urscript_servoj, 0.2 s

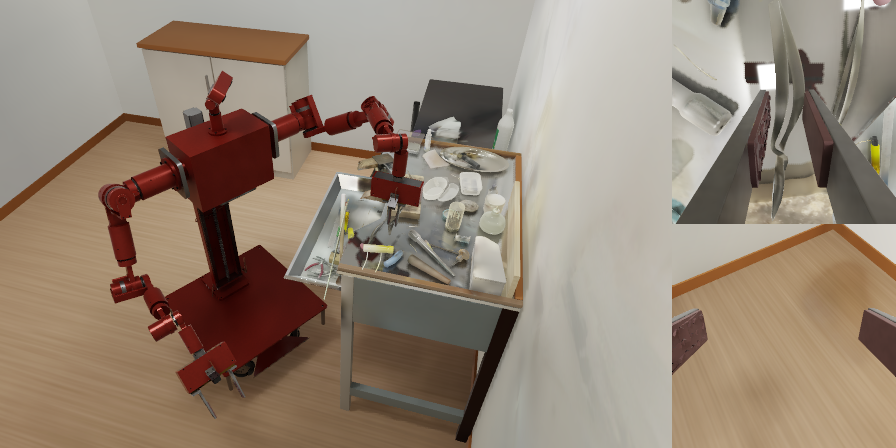R joints 112 -78 -84 -78 16 53 -10, 611 -405 -232, 75 0 -66, 0 -100 1, 94. L joints -31 76 32 -53 -130 88 33, 587 317 78, 3 -6 -100, -89 -46 1, 20. Torso joints 560. Base. Head 47 37. Camera 1384 -648 1142, -56 50 -66, 66 75 0
servoj([1.9625, -1.3686, -1.4737, -1.3591, 0.2785, 0.9282, -0.1740]) # right
rq_move(0) # right
servoj([-0.5440, 1.3178, 0.5645, -0.9203, -2.2695, 1.5414, 0.5738]) # left
rq_move(201) # left
set_torso([0.560])
set_base([0.000, 0.000, 0.0000])
set_head([0.8203, 0.6447])

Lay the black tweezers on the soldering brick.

servoj([-0.5652, 1.2281, 0.5638, -1.0140, -2.2320, 1.5387, 0.4463]) # left
rq_move(252) # left
set_base([0.000, 0.000, -0.0006])
set_head([0.8184, 0.6448])
